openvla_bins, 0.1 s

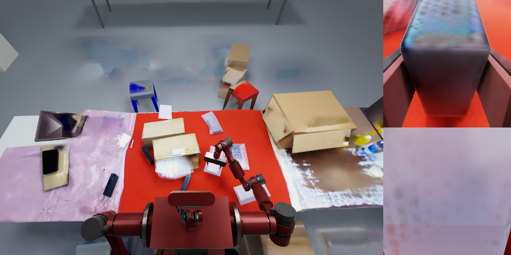R 172 288 1402, 0 55 83, 95 26 -17, 91. L -76 472 1285, 34 -47 81, 93 31 -20, 34. Camera 1381, 0 -55 -83

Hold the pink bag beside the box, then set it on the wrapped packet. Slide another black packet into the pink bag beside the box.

128 127 125 128 128 128 193 129 127 125 128 128 128 27
